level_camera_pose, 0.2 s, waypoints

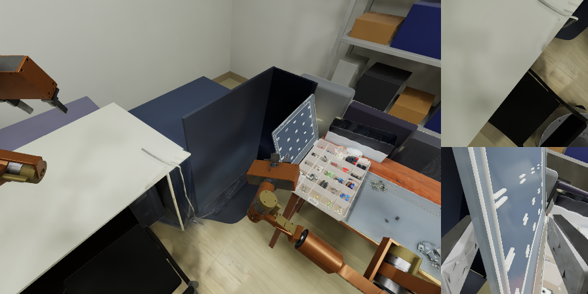R 227 586 523, 46 12 88, 86 -32 -40, 35. L -454 320 449, 3 94 34, 100 -2 -2, 84. Base. Camera 728, 0 72 70, 100 0 0
R557646381546512588586468460035 L387580362503594534600498498084 B500500500

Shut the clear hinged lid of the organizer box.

R560645378548508587587482454034
